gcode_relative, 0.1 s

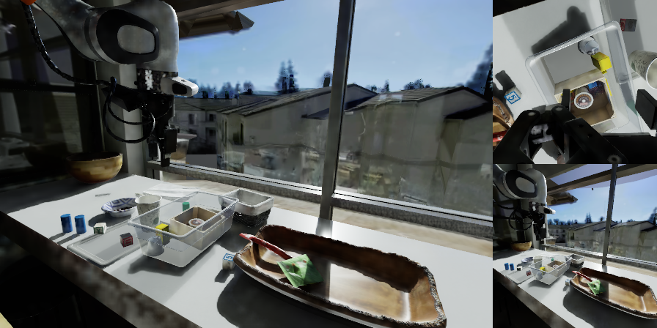R 403 31 302, 9 17 -98, 28 94 19, 68. Camera -13 -469 435, 84 49 -22, 50 -86 2

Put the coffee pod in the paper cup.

G91 G1 X19.9 Y-1.1 Z-18.4 A-0.4 B1.3 C-3.4 S68.3
